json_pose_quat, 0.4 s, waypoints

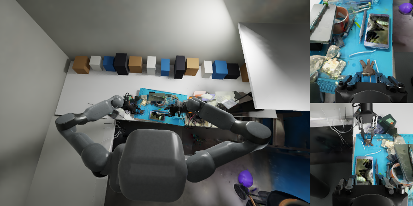R 368 -101 175, 3 58 -82, 100 -5 -1, 45. L 397 110 47, 0 -58 -82, -100 0 1, 32. Camera 61 -42 1257, 33 2 -94, 5 -100 0
{"right": {"position": [0.368, -0.101, 0.175], "rotation": [0.210, -0.692, -0.655, -0.217], "gripper": 0.045}, "left": {"position": [0.397, 0.110, 0.047], "rotation": [0.217, 0.676, -0.672, 0.212], "gripper": 0.032}}

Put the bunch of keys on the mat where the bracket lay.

{"right": {"gripper": 0.046}, "left": {"position": [0.398, 0.110, 0.047], "gripper": 0.044}}
